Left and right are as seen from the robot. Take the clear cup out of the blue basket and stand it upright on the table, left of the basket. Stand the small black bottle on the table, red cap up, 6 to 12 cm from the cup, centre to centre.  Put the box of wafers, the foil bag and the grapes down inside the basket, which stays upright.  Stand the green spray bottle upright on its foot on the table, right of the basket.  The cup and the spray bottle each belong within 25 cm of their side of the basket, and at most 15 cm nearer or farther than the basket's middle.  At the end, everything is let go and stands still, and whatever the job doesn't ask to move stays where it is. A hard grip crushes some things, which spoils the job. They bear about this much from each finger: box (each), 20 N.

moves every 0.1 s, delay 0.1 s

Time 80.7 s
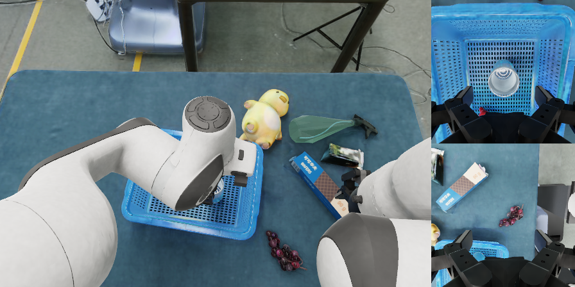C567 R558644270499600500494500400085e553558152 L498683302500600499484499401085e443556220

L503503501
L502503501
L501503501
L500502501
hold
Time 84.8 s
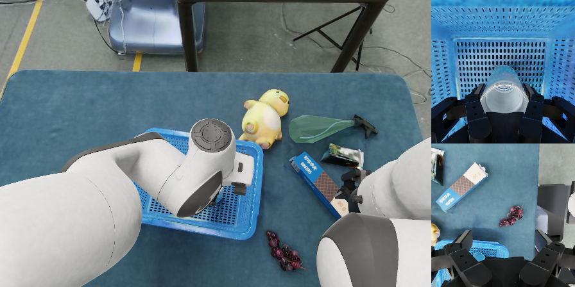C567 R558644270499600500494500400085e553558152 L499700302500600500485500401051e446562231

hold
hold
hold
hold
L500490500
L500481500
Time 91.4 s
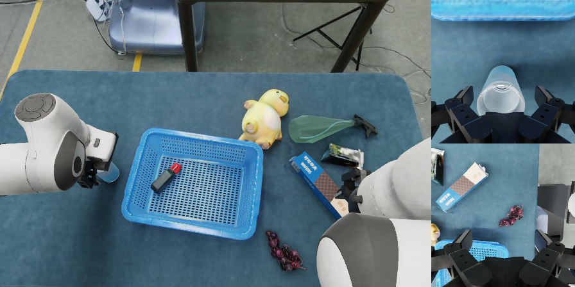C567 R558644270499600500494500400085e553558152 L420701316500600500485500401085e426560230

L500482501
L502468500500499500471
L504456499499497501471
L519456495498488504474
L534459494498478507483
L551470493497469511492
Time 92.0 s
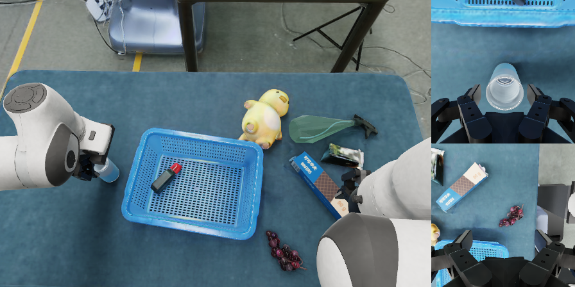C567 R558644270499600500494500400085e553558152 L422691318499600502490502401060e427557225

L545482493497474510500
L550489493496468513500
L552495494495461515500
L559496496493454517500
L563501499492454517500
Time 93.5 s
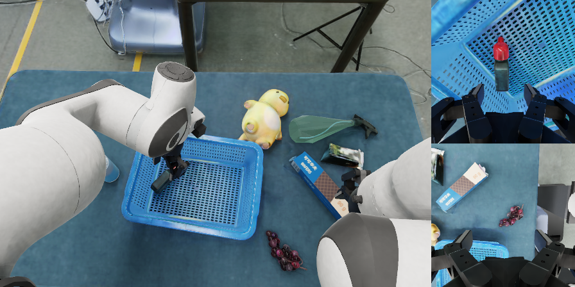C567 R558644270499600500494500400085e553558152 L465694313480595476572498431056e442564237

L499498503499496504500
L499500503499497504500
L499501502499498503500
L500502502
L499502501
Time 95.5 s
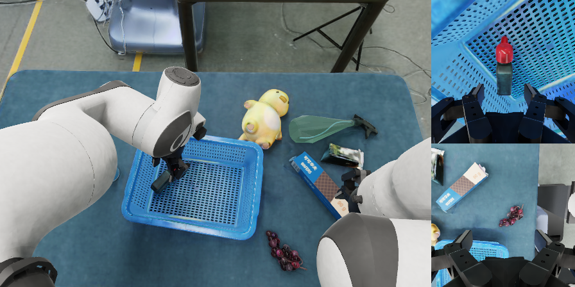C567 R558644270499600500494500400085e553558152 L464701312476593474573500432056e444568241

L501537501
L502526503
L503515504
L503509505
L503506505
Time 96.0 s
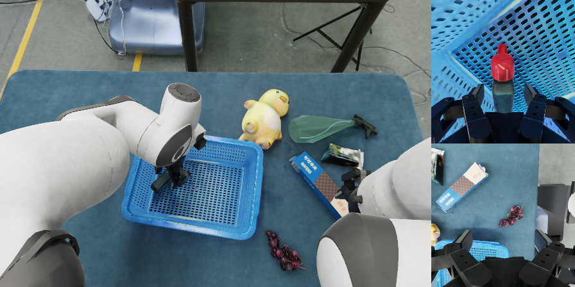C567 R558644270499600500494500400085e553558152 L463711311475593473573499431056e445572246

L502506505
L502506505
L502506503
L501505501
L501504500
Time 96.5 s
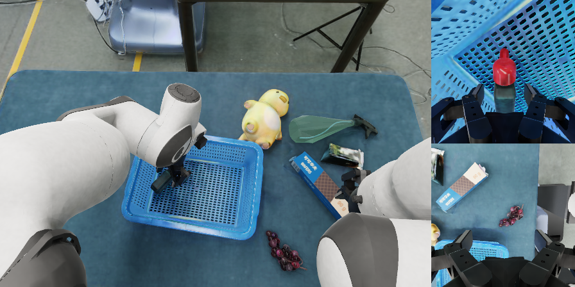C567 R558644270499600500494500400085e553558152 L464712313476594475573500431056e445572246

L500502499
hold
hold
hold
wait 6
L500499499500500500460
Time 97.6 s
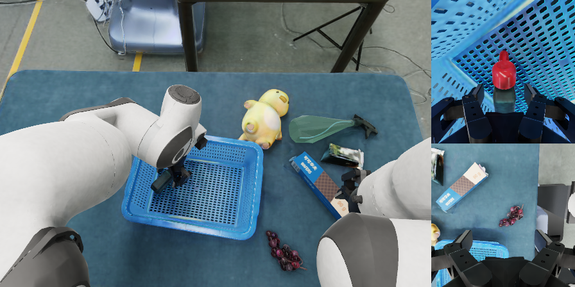C567 R558644270499600500494500400085e553558152 L464713313476594475573500431056e446573247

L500499499500500500460
L500499499500500500460
L500499499500500500460
L500499499500500500464
L500499499500500500473
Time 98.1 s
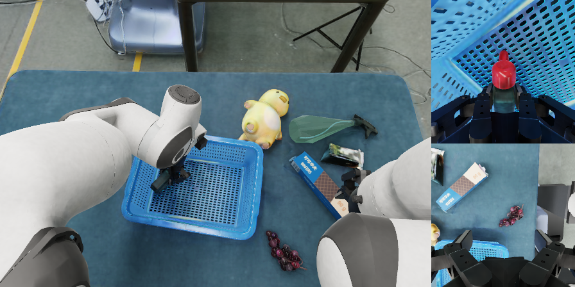C567 R558644270499600500494500400085e553558152 L464713313476594475573500431027e446573247

L500499499500500500473
L500499500500500500473
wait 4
L500488500
L500478500
L499456499
L499437497
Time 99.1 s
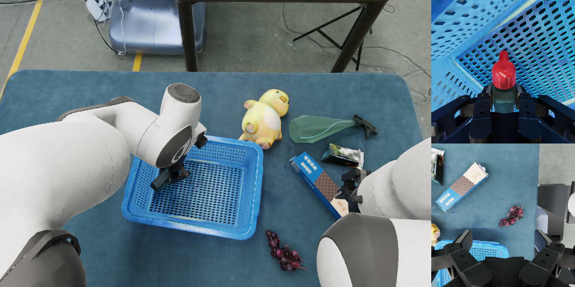C567 R558644270499600500494500400085e553558152 L464710313477594476573501431027e445571245

L499417496
L499404495
L491401495501503495490
L483403498503506491490
L463420501508509485490
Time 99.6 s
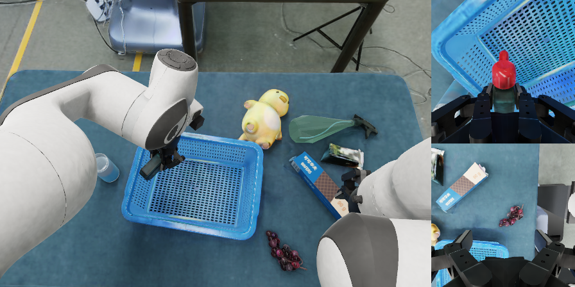C567 R558644270499600500494500400085e553558152 L462681315476595480573504432027e441561230

L444437502512512480490
L429462502516514475490
L423479504519516472490
L426491503521517469490
L431496504522517468490
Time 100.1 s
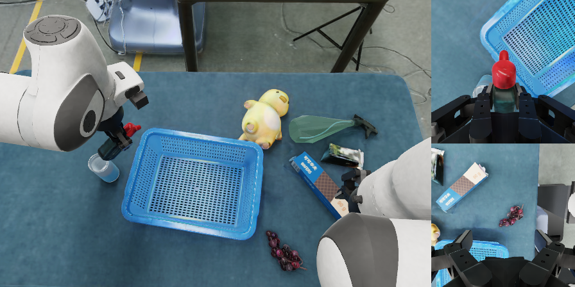C567 R558644270499600500494500400085e553558152 L441660319500600500564500423027e431552210

L442497505522517468490
L461498505517513477490
L464497509518513477490
L468495513519513473490
L464495514520515468490
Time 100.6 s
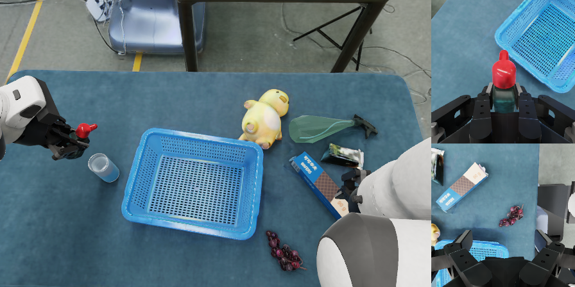C567 R558644270499600500494500400085e553558152 L421659319537591519551498414027e424551204

L458501515519515464490
L455506520520515463490
L457528525518514465490
L459549528517514467490
L468574527514512474490
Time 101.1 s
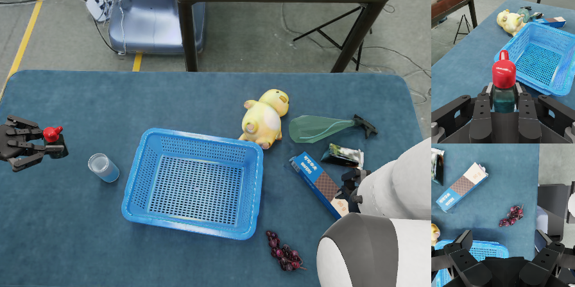C567 R558644270499600500494500400085e553558152 L408660318575559529538496408027e417556218

L476591526511511480490
L485591523508508487490
L493582522507507491490
L496562520507505494490
L496546518507504495490
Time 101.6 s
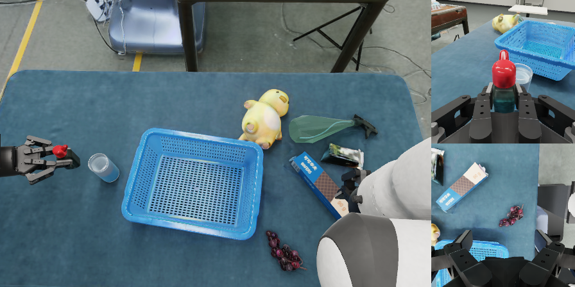C567 R558644270499600500494500400085e553558152 L401690320587542525530495405027e407576247

L495530516507503496490
L494521515507502496490
L495513514507501496490
L496510513507501496490
L497507512506501496490
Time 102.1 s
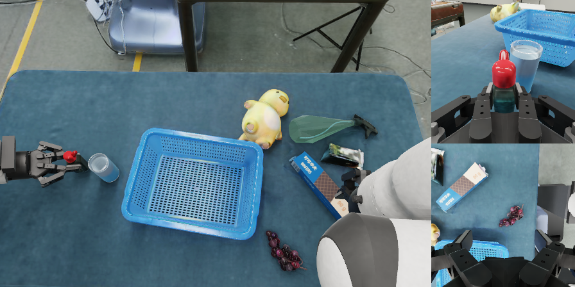C567 R558644270499600500494500400085e553558152 L401702322588542524528495404027e404585254

L498506511506501496490
L498504511506500496490
L498503511506500496490
L498502511507500496490
L498501511507501496490
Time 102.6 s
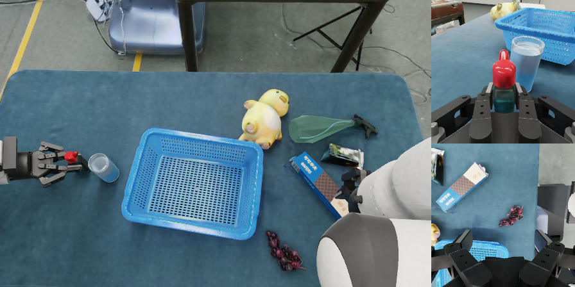C567 R558644270499600500494500400085e553558152 L401703322588542524528495404027e403586255

L498501511507501496490
L498501510506501496490
L497502509505500497490
L498503506503500498490
L499502503
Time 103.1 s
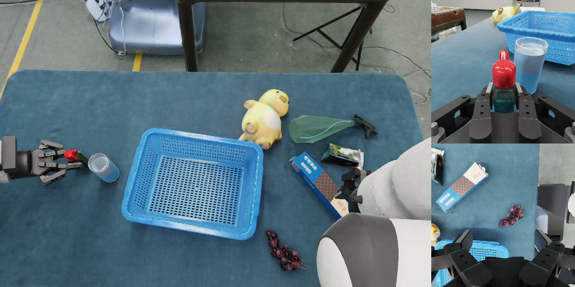C567 R558644270499600500494500400085e553558152 L400703324589538525528499404027e402588256

hold
L501498500
L501497500
L500498499
L501498499
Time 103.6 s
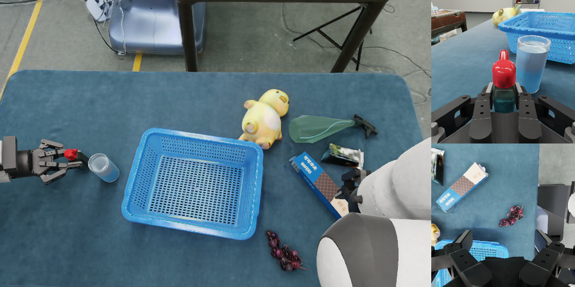C567 R558644270499600500494500400085e553558152 L400704325589537526528500404027e401590256

L501498498
L501498498
L501498498
L501498498
L501498498
L501498498500500500540
L501498498500500500540
L501499498499500500540
L501499498499500500536
L500500499499500500527
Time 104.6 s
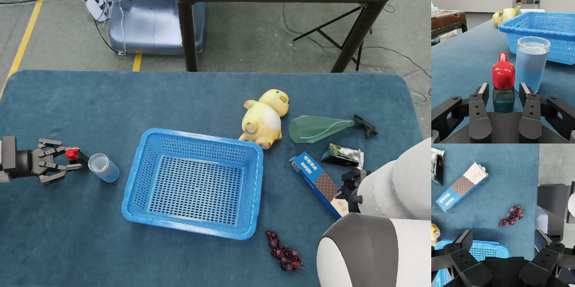C567 R558644270499600500494500400085e553558152 L400703325589537526528500404047e401589256

L500501499499500500519
L500501500499500500511
hold
hold
hold
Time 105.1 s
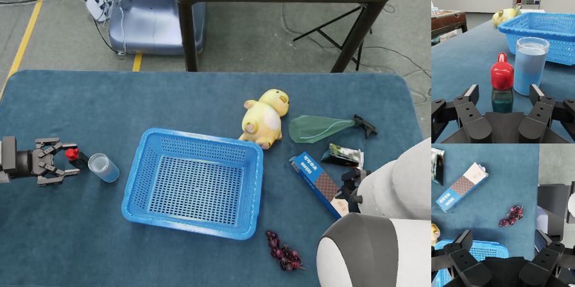C567 R558644270499600500494500400085e553558152 L400703325589537526528500404070e401589256

hold
hold
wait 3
R503507507500505500491 L493497498
R506514513500509500491 L486493496
R514530528500519500494 L473484493
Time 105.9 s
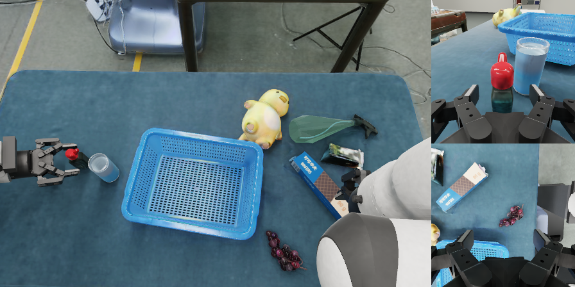C567 R559644270499600500493500400079e553558153 L400703324589537526528499404070e400589256

R520545541500527500500 L462476491
R526560553499534500500 L455470489
R529570561498539500500 L453469489
R529575566497541501500 L461474490
R528576570497542501500 L470481493
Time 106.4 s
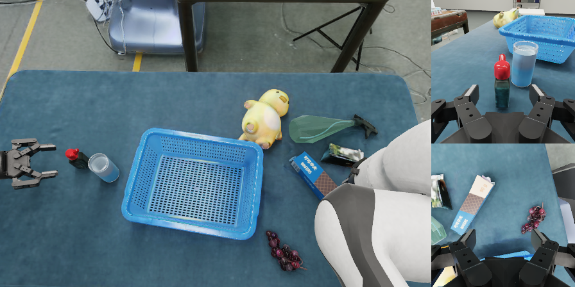C567 R565657281500600503464503407076e552553168 L388697321589538526528499404070e397587253

R525576568497539501500 L484489497
R523577564498536501500 L493495499
R518572553498528501500 L499498501
R514566543499521500500
R509552530499514500500
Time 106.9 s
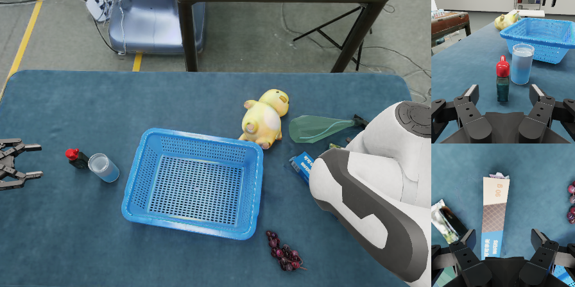C567 R575685302500600500424500435076e558553206 L381692319589538526529499404070e395586251

R506540522500508500500
R505524515500505499500
R505512512501503499500 L498502500
R504505510 L498503500
R504502509 L498503500
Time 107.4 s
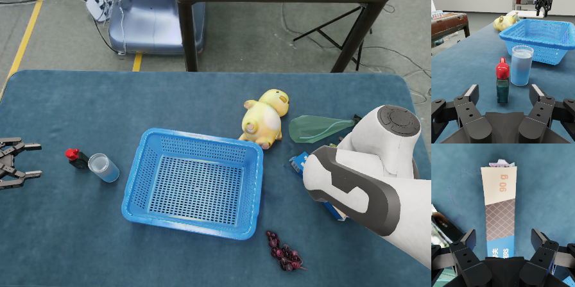C567 R576697306499600499419499442076e561558220 L381691319589538525528499404070e394586251

R504502508 L499502500
R504503507
R503504506
R502504504
R500503502
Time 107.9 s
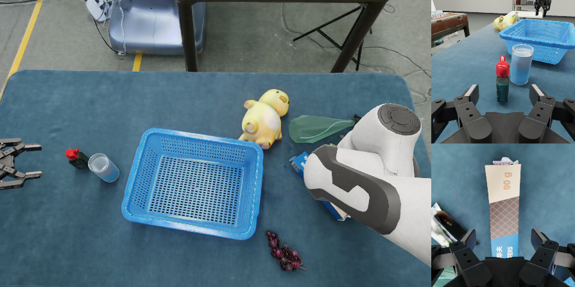C567 R577697308500600500418500443076e561558221 L381692319589537525528499404070e394587251

R499502501
hold
hold
hold
hold
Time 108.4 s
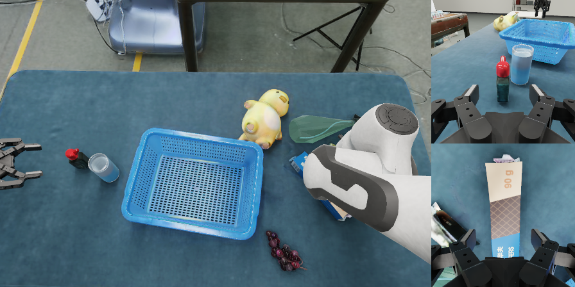C567 R577698308500600500418500443076e561558222 L381692319589537525528499404070e394587251

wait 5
R499509498
R498519497
R498534497
R498547496
R498548496
R498544497
R499532499
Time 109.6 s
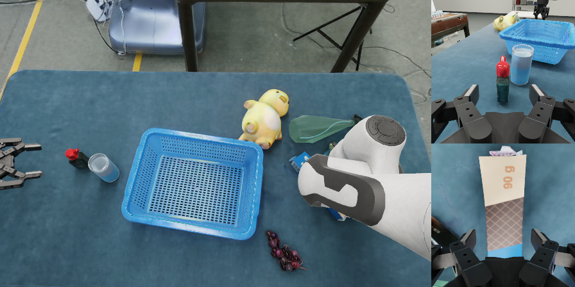C567 R576709308500600500418500443076e563562228 L381692319589537525528499404070e394587251

R500522501
R501512503
R501505504
R502503504
R501502503
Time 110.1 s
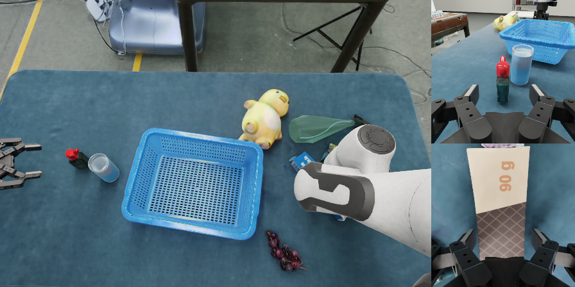C567 R576715307500600500418500443076e564566234 L381692319589537525528499404070e394587251

R501502502
R501503501
R501503501
R501503501
R501502501
hold
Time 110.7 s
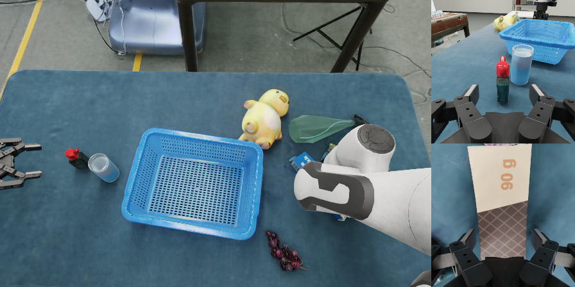C567 R576716307500600500418500443076e564566234 L381692319589537525528499404070e394587251

hold
hold
hold
hold
R500499500500500500473
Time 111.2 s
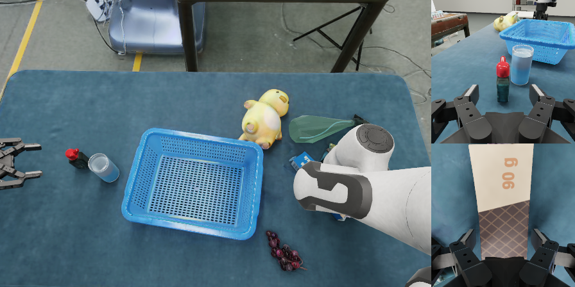C567 R576716308500600500418500443076e564566235 L381692319589537525528499404070e394587251

R500499500500500500473
R500499500500500500477
R500499499500500500486
hold
hold
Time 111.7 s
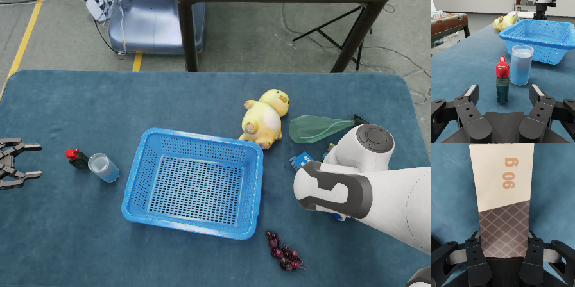C567 R576716308500600500418500443049e564566234 L381692319589537525528499404070e394587251

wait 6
R500492499
R500485499
R500470499
R500455498
R499440496
R499430494
R498432493
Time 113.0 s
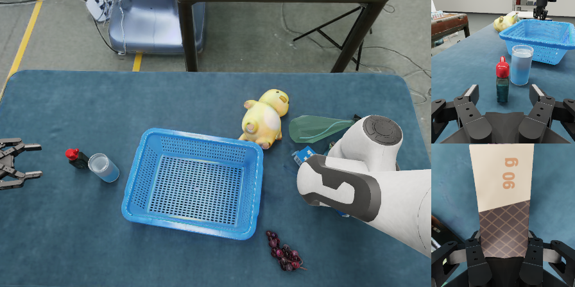C567 R577706310501600501418501443049e563562229 L381692319589537525528499404070e394587251

R497438491
R496452490
R495465490
R495479490
R494489491498499502500
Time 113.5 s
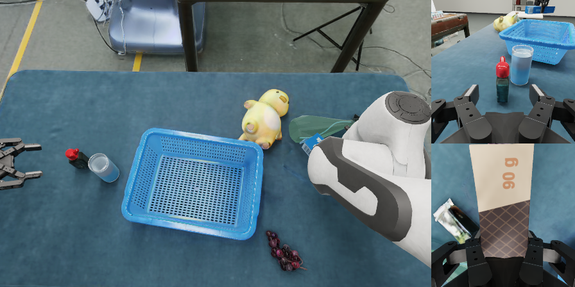C567 R578688310502600502418503443049e560556216 L381692319589537525528499404070e394587251

R494494491498499502500
R494496491498499502500
R495496492498499502500
R495496493
R495495494
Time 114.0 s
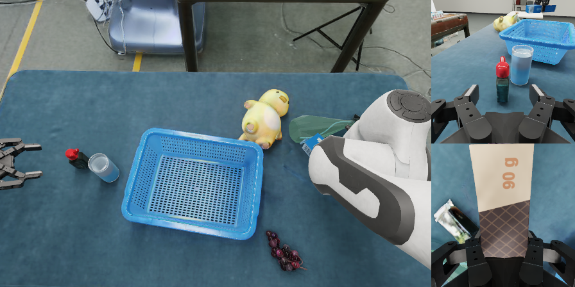C567 R577687309502600501418502443049e559555214 L381692319589537525528499404070e394587251

R496495496
R497496497
R498498499
hold
hold
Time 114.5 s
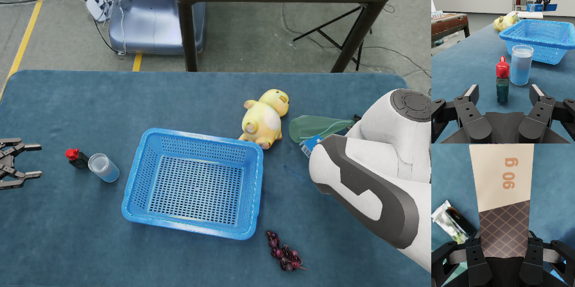C567 R576685307500600500418500443049e559555212 L381692319589537525528499404070e394587251

R500502501
R501502501
R501502501
R501501501
R501501501
R501501501
R501501501
R500492501
R500482501
R486468503500497500500
R473456504500494500500
R448455507500488500500
R429459508501483500500
